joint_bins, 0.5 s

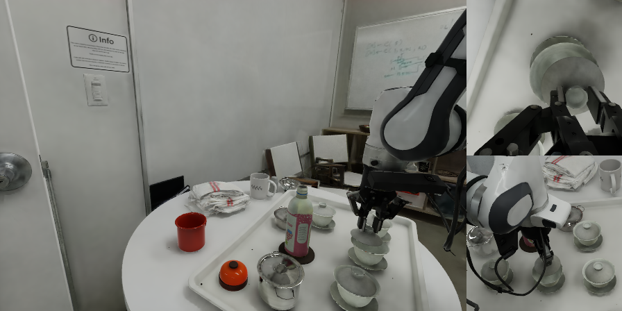R joints 23 28 -20 -138 32 164 35, 480 -17 112, 2 -1 -100, 86 51 1, 25. Camera 425 611 435, 61 -75 -26, -77 -64 2

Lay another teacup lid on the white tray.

126 127 129 127 125 128 130 0
